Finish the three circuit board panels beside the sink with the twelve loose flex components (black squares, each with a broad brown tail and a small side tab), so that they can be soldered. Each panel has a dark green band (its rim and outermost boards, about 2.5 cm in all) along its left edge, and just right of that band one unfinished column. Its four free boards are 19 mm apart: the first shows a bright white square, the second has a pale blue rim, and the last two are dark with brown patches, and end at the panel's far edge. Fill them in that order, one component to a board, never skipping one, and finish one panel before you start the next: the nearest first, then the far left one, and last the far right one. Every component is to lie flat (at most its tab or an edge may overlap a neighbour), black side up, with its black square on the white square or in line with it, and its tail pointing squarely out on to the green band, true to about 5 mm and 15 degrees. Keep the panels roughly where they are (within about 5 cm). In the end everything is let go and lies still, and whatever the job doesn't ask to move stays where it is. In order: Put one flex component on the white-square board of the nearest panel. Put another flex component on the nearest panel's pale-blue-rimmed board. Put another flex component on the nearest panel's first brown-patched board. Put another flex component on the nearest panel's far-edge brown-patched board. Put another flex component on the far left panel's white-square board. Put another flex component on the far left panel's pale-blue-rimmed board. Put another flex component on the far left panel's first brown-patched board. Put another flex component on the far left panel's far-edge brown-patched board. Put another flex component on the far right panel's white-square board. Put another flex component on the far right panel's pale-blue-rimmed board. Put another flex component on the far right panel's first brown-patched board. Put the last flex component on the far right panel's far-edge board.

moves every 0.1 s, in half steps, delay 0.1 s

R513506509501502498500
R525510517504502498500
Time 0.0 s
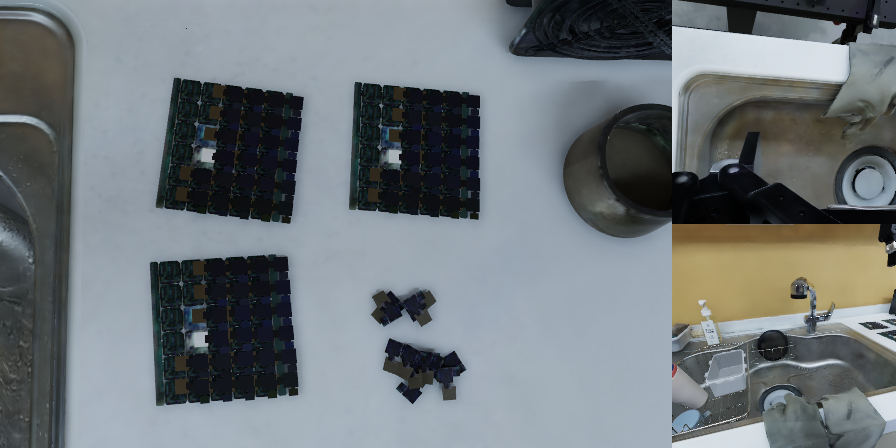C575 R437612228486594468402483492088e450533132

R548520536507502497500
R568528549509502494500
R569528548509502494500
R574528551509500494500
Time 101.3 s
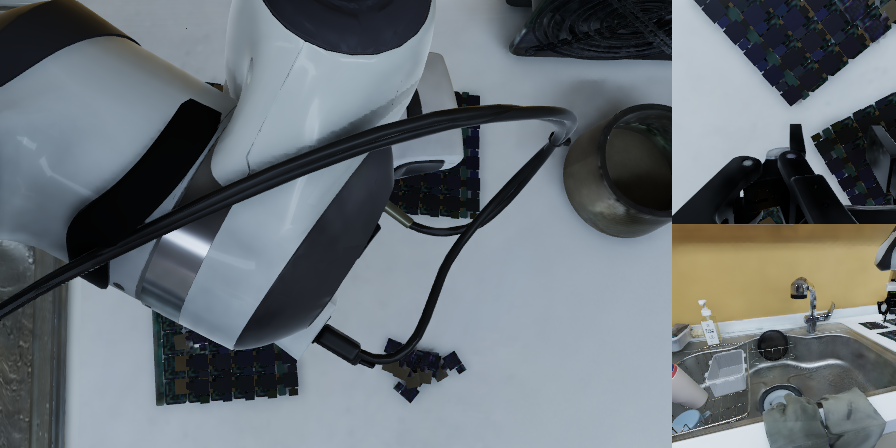C575 R508669295497600500416498554041e462556196

R527490465503444495500
R525490467503444495500
R525490467503442495500
R525490467503442495500
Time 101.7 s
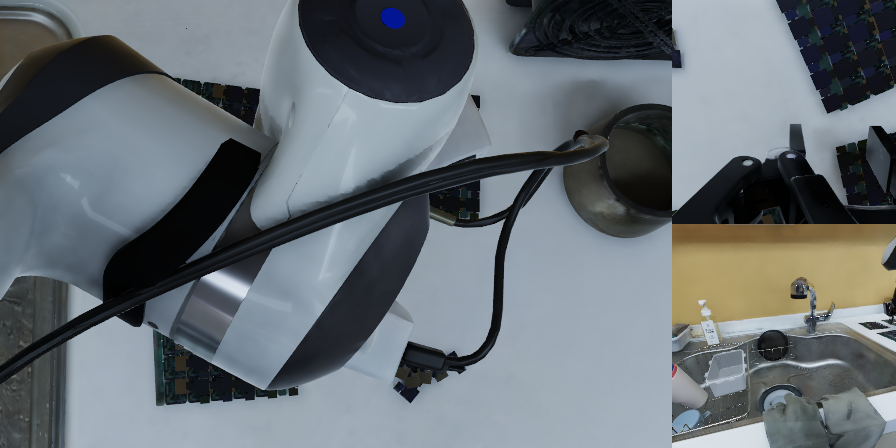C575 R512669291497600499404497529041e464555194

R525488467503442495500
R527488468505442496500
R527488468506444495500
R528488466505444493500
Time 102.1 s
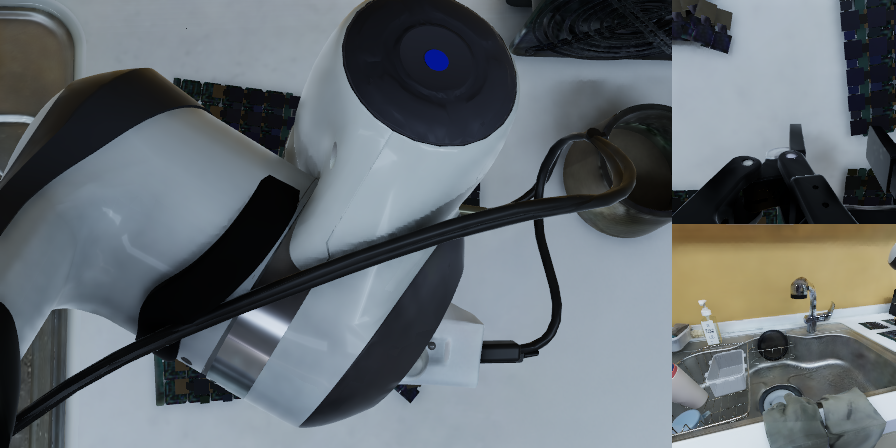C575 R516669286496600499400496501041e466553191

R528488466505442493500
R525488467505442493500
R526488469505442493500
R526488469505442493500
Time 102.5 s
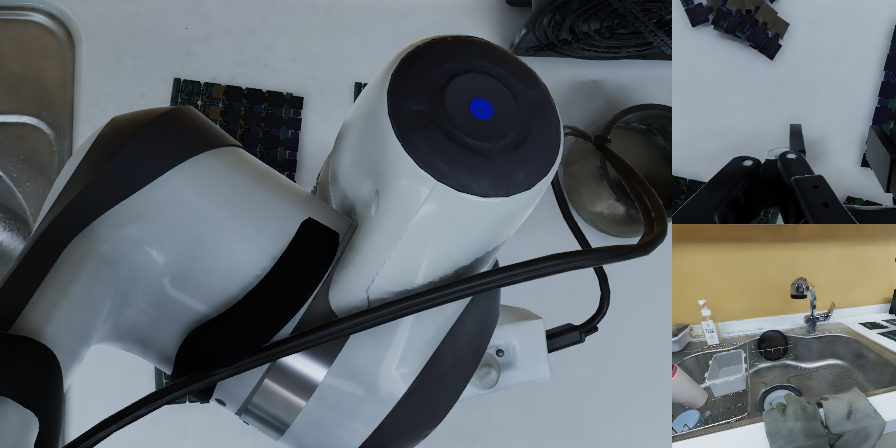C575 R520669282496600499404496473041e468552189

R526488469503442495500
R526488469503442495500
R527488468505444493500
R527488468505444493500
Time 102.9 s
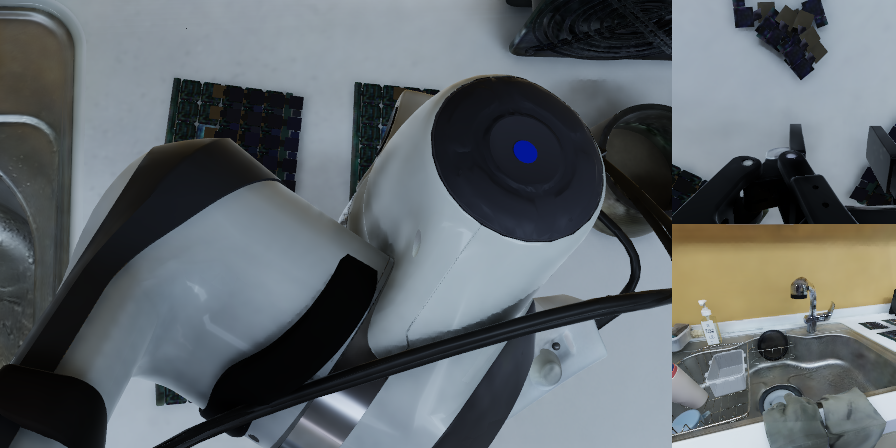C575 R523669277496600498415495447041e470551186

R526488469505442493500
R525488471505446493500
R519488479505458493500
R515492481505462493500
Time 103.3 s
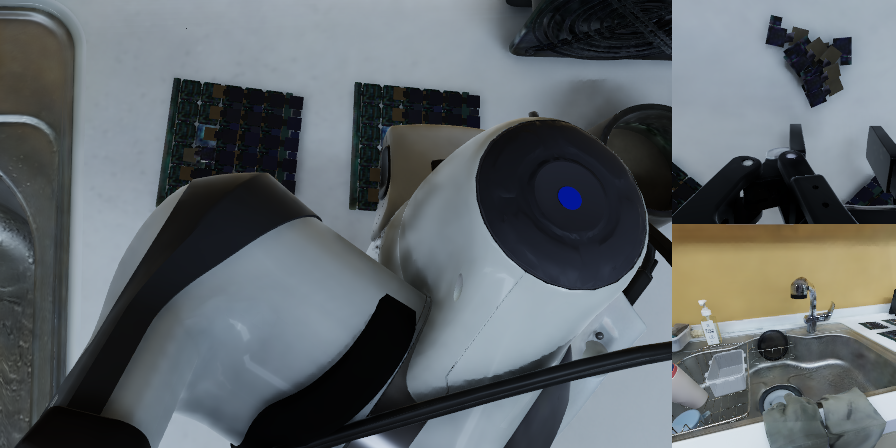C575 R527669273495600498431495428041e472550184

R513494485505462493500
R513496485505462493500
R514500487503460492500
R512502489503458492500
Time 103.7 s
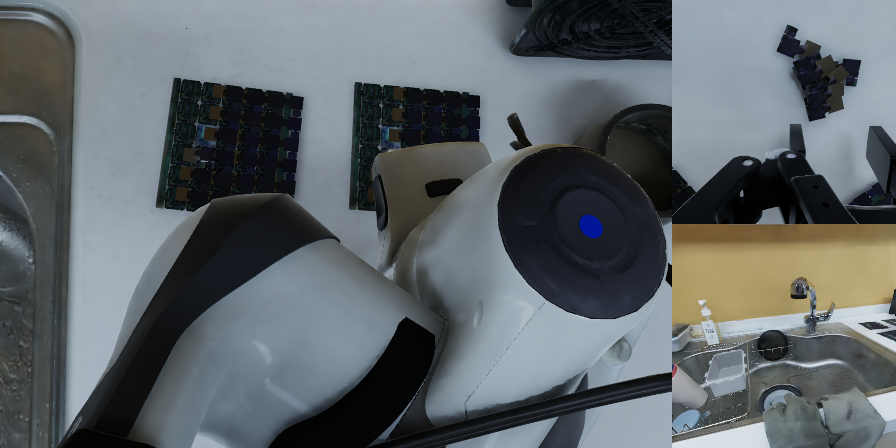C575 R528670271495600498445496417041e473549183

R510502492506462492500
R508500496505472493500
R507496497503484492500
R507492500503490492500
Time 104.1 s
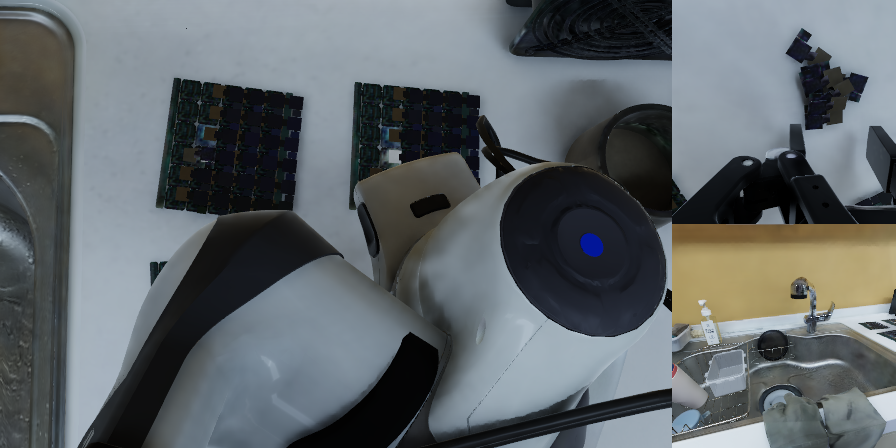C575 R529672270495600498457496410041e473549183

R507492500503494492500
R507492500503494492500
R507492500503496492500
R506492499503498495500
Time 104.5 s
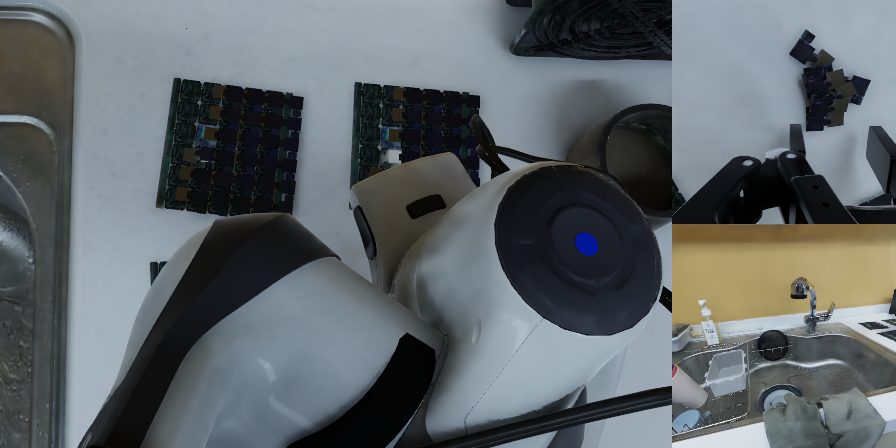C575 R529671270497600498460497409041e473549183

R501492498
R499494497
R499496497
hold
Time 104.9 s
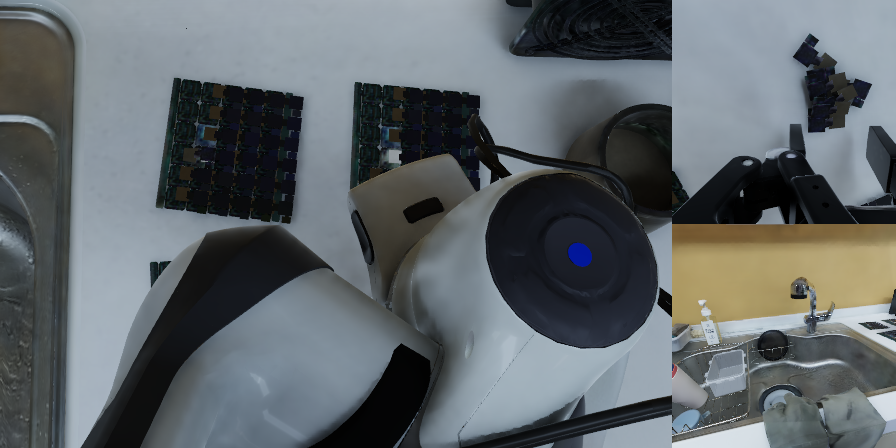C575 R530670270498600499460499408041e473548182

hold
hold
hold
R506508502500504500500
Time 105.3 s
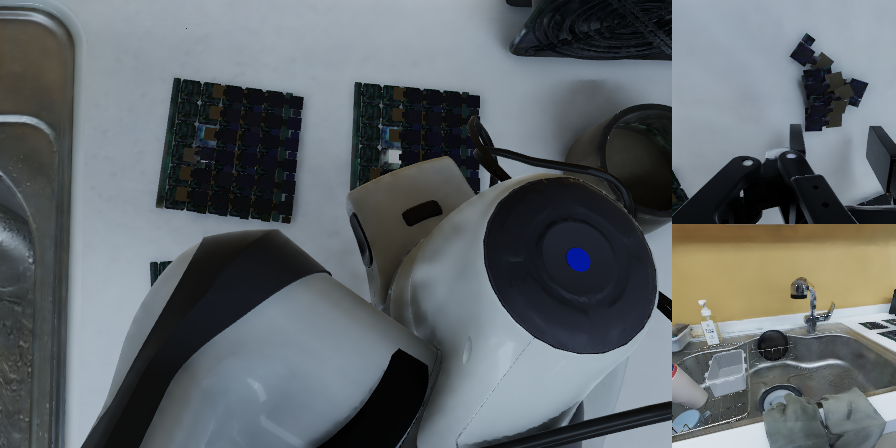C575 R529670270498600499460499408041e473548181

R510512500500506500500
R513516499
R510520500
R508522503
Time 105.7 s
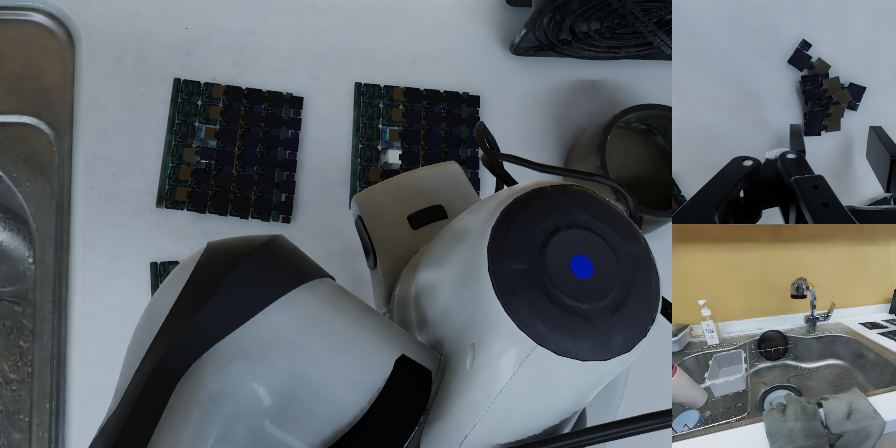C575 R530671269499600499458499409041e473548181

R505524506
R505522506
R504520508
R504518508
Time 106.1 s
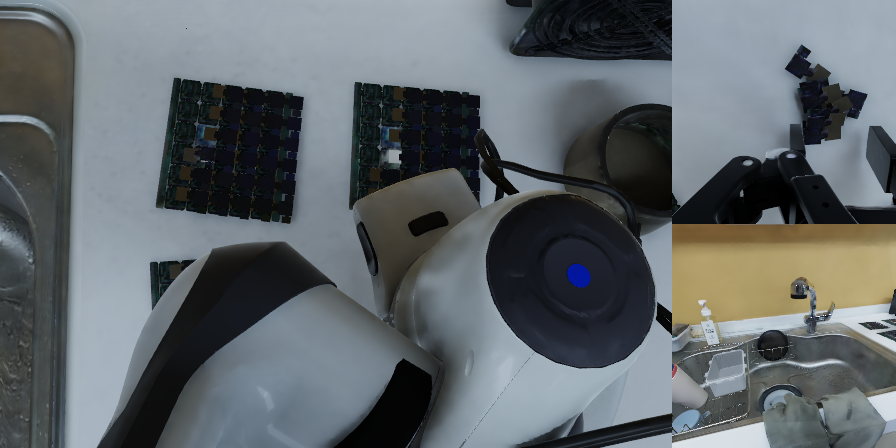C575 R530673269499600499458499409041e474549182

R504516508
R503514507
R503514507
R503514507
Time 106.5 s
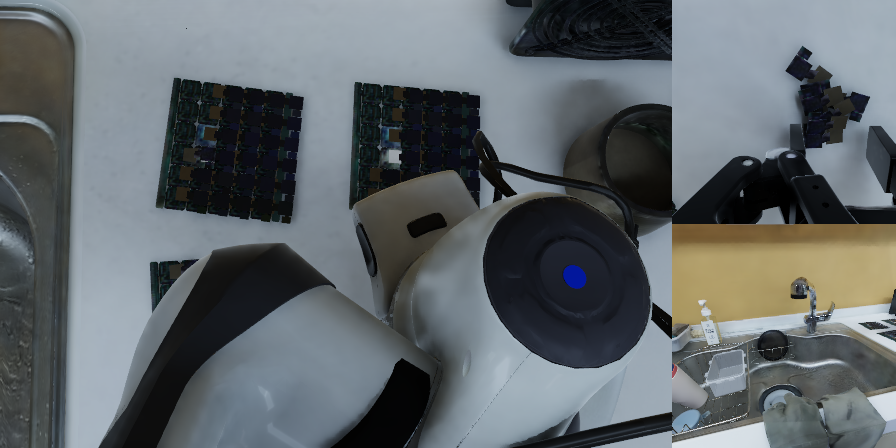C575 R530674269499600499458499409041e474549182

R503512507
R503512507
R504510508
R504510508
R504508508
R503506507
R504502508
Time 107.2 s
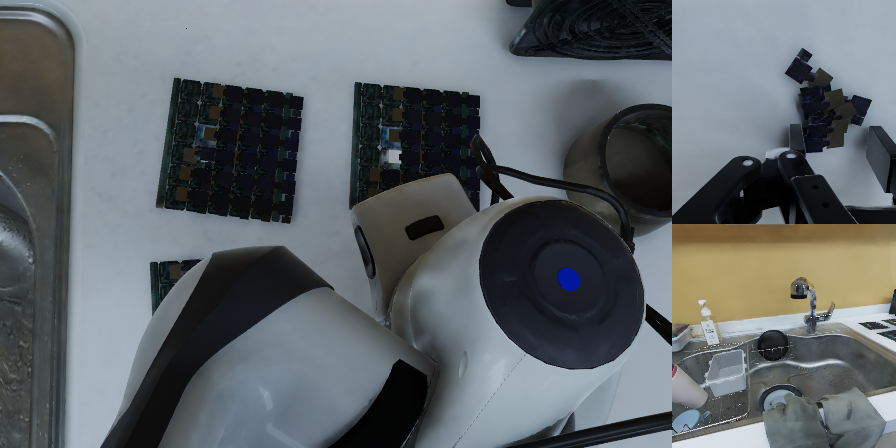C575 R530675269499600499458499409041e475550183

R503500507
R501498506
hold
hold
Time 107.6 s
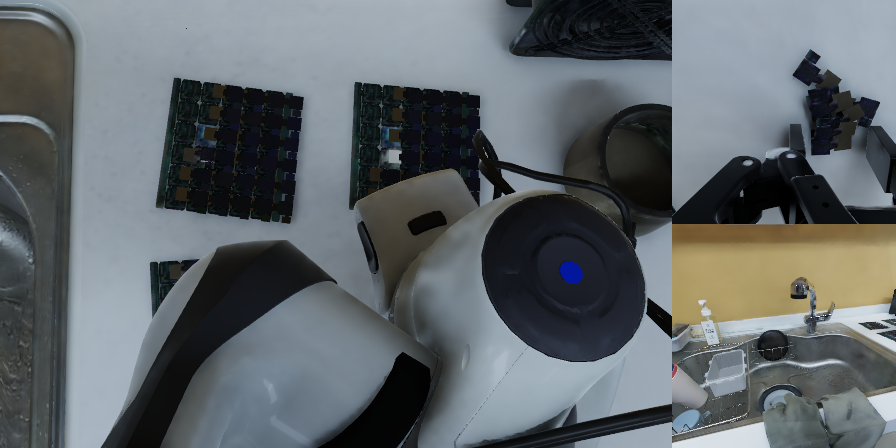C575 R531675270499600499458499409041e475550183

hold
hold
hold
hold
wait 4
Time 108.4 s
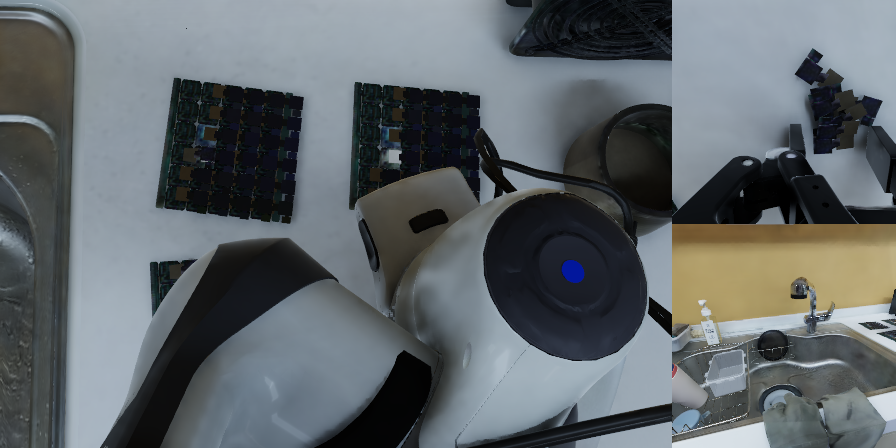C575 R531675270499600500457499410041e475550184

R499500497498500499460
R499500497498500499460
R499500497498500499463
R499500497500500500473
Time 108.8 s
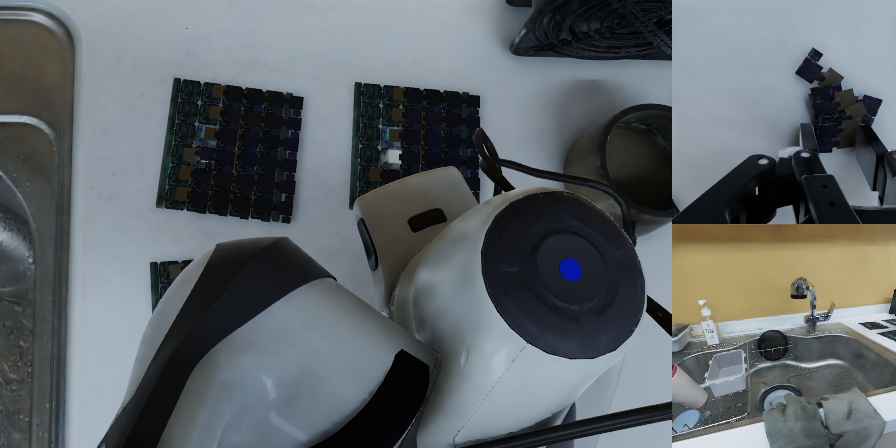C575 R531675270499600500457499410022e475550184

R501500496500500500480
R501500496500500500480
R499500497500500500480
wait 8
R497494498
R495488497
R495476497
R495464497
R488454506500516500490
R481452516500532500490
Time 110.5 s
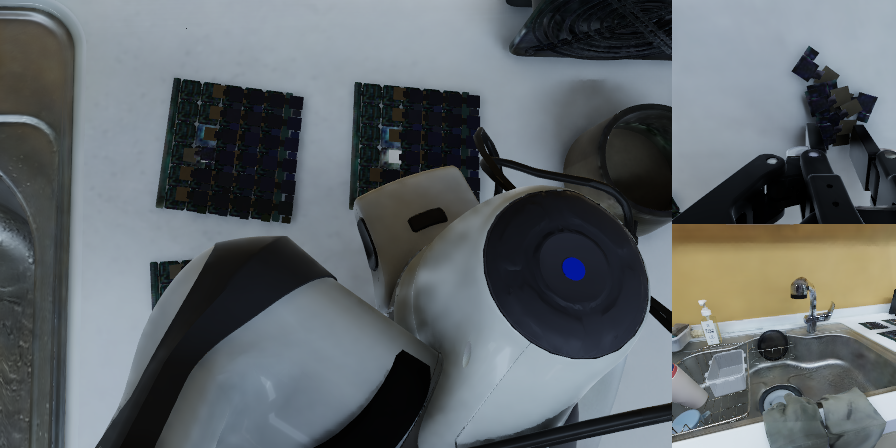C575 R531673270499600499456499410022e474549183

R467462538500542500490
R455474559500548500490
R446484575498548499490
R445492583498548499490
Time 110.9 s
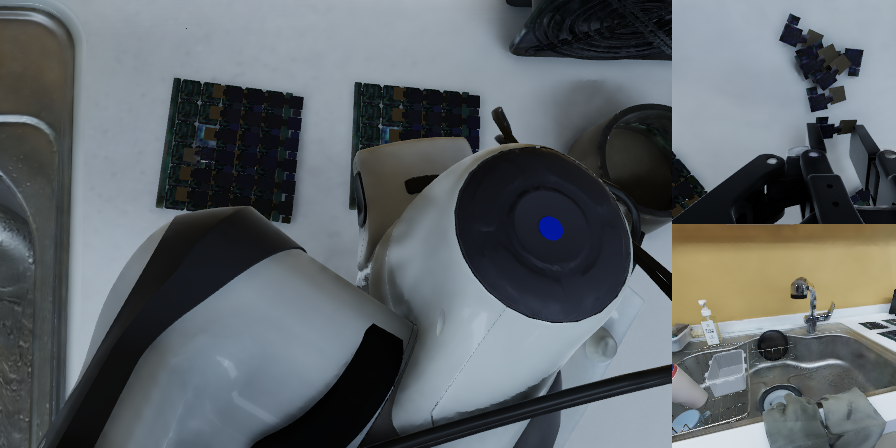C575 R524668275498600500436499423022e471549183

R462498569498536499490
R467502572500536500490
R468504575500540500490
R475502565500534500490
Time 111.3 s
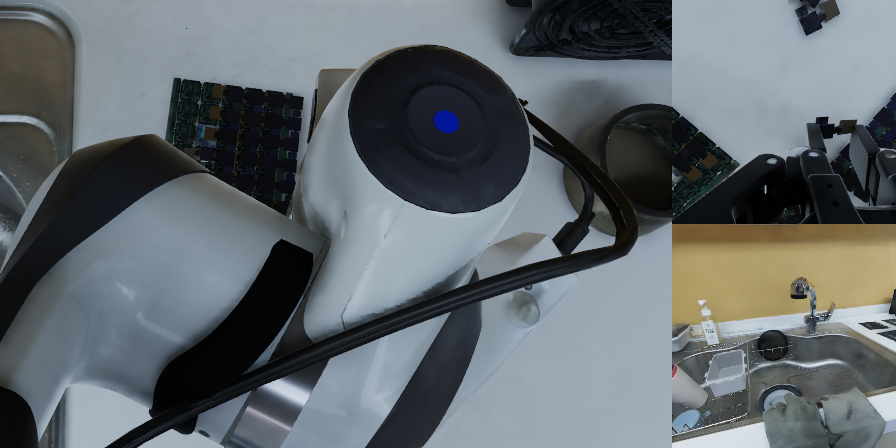C575 R516668284499600500422499437022e469551187

R466502574500536500490
R460502579500540500490
R468502571500532500490
R464502577500534500490
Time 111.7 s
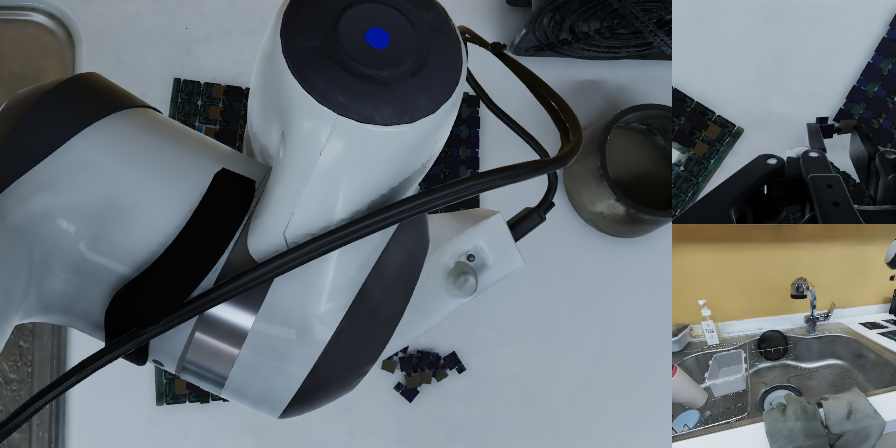C575 R509668292499600500412499453022e467554191

R460502582500540500490
R470502569500534500490
R463504574500534500490
R463504574500534500490
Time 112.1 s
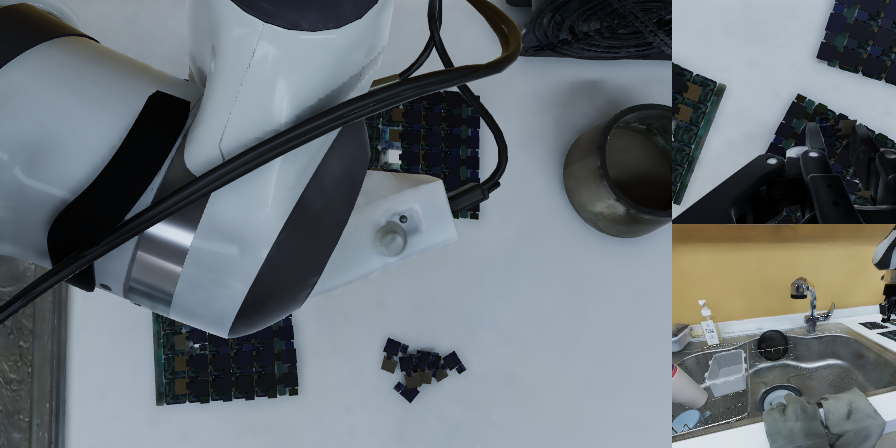C575 R503668301499600501405499469022e465557196

R468502571500532500490
R471502567500532500490
R476502559500532500490
R481504552500530500490
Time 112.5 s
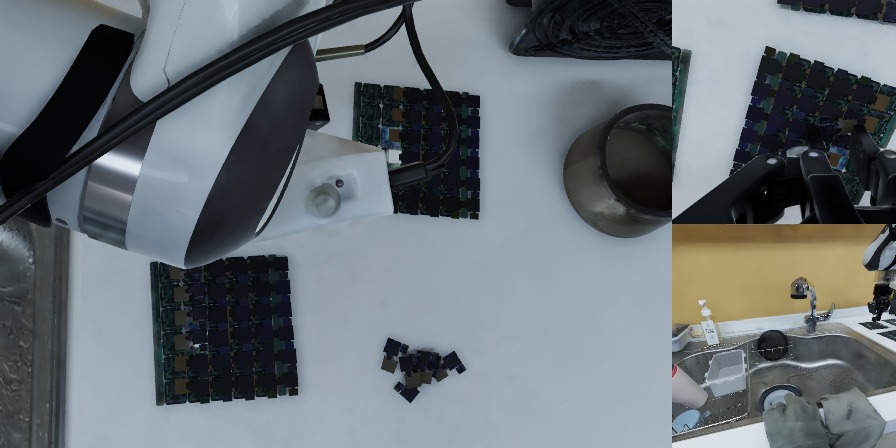C575 R497668308499600501401499485022e463561200

R484504547498526499490
R491504538498516499490
R494506533500518500490
R494508530500520500490
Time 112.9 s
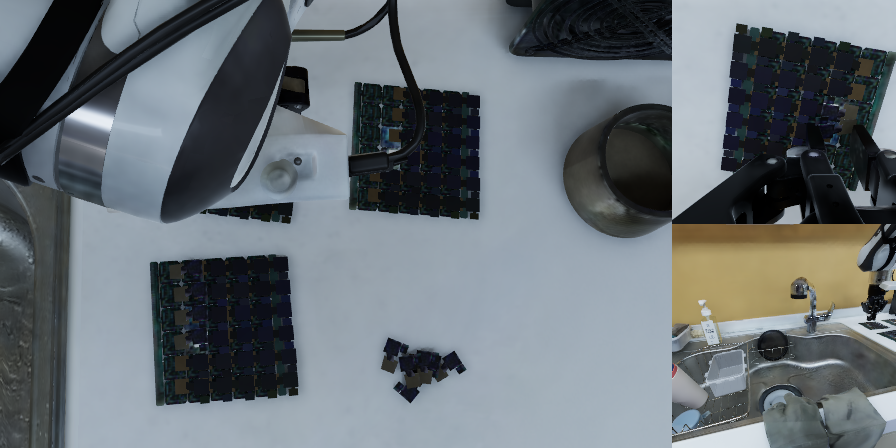C575 R495668312499600501400499496022e462564203

R495512528500524500490
R492512529500524500490
R495514525500518500490
R497514522500510500490
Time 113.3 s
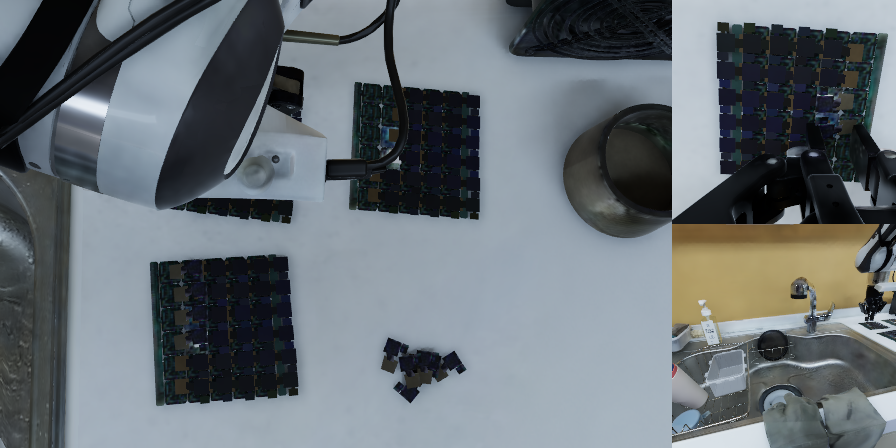C575 R494670314499600501400499507022e461565204

R499510519
R500506517
R501502516
R501502516
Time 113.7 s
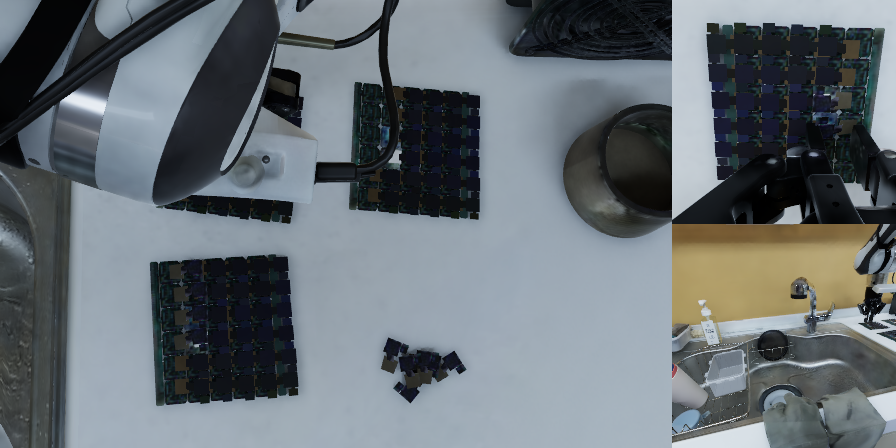C575 R494671314499600501400499509022e461567205

R500502514
R499502509
R499502504
hold
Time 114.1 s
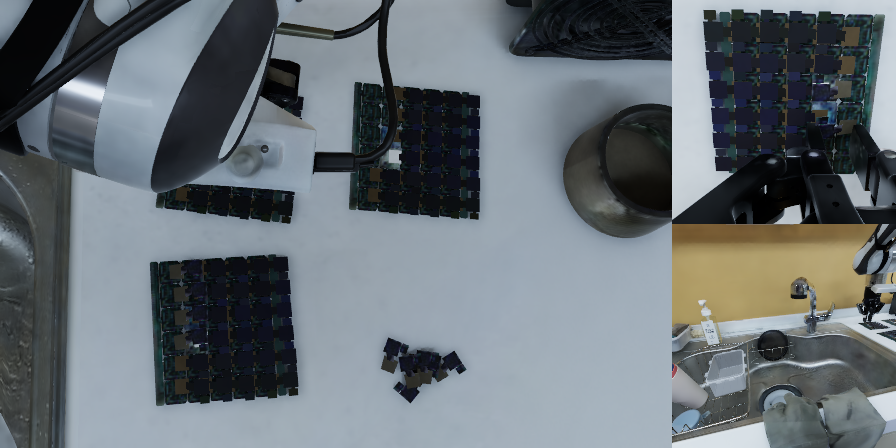C575 R493671316499600501400499509022e461568206

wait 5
R498504499
R498510499
R498512499
R498514499
